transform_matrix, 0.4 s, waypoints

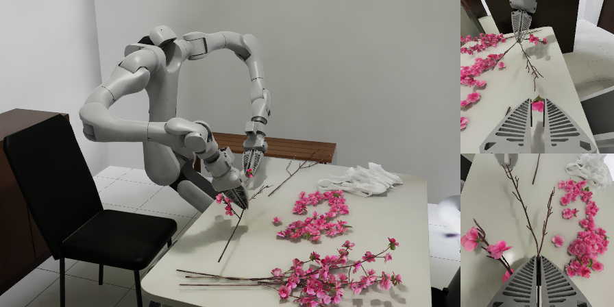R 447 -294 87, 34 40 -85, 93 0 37, 5. L 366 19 77, 10 -78 -61, -99 0 -16, 23. Camera 908 -1736 831, -32 88 -34, 94 34 0
right matrix: -0.153 0.928 0.340 0.447 0.915 0.003 0.403 -0.294 0.373 0.373 -0.850 0.087; gripper: 0.005
left matrix: -0.129 -0.987 0.100 0.366 -0.620 0.001 -0.784 0.019 0.774 -0.163 -0.612 0.077; gripper: 0.023

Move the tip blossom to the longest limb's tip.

right matrix: -0.153 0.928 0.340 0.447 0.915 0.003 0.404 -0.294 0.374 0.373 -0.849 0.087; gripper: 0.004
left matrix: -0.145 -0.986 0.079 0.372 -0.608 0.026 -0.794 0.017 0.781 -0.163 -0.603 0.071; gripper: 0.022
